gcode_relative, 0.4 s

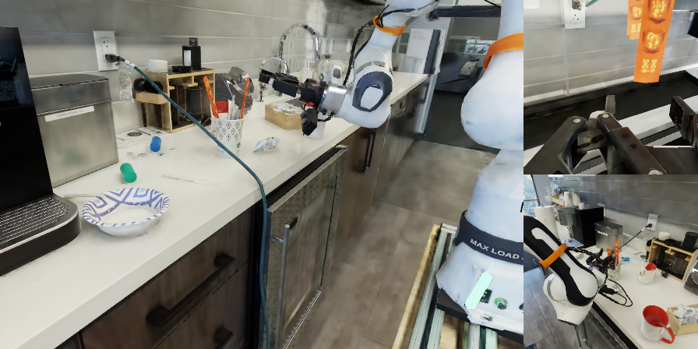R 580 -160 231, 84 48 26, -48 88 -7, 55. Camera 84 636 343, 48 -79 -39, -84 -54 5

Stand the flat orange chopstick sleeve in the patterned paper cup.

G91 G1 X-5.9 Y-3.9 Z32.7 A-0.3 B-0.1 C-0.4 S54.8
